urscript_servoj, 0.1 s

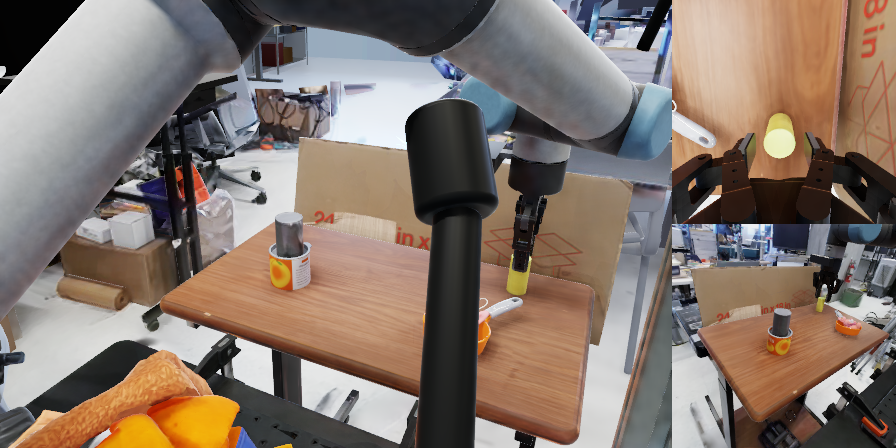R joints -201 -41 66 -114 -90 -115, 773 -156 67, 0 0 -100, 100 6 0, 46. Camera 3 -262 446, 79 45 -42, 49 -87 0
servoj([-3.5113, -0.7150, 1.1439, -1.9959, -1.5710, -1.9996])
rq_move(118)

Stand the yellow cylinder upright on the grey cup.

servoj([-3.5094, -0.7079, 1.1490, -2.0065, -1.5707, -1.9991])
